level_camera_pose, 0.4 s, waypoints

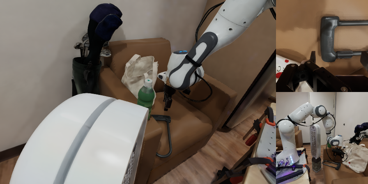R 223 563 647, 0 100 0, -8 0 -100, 79. Camera 483, 6 59 80, 100 -9 0
R556641412500600500492500400079

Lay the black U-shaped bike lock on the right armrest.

R554672413500600500494500400080
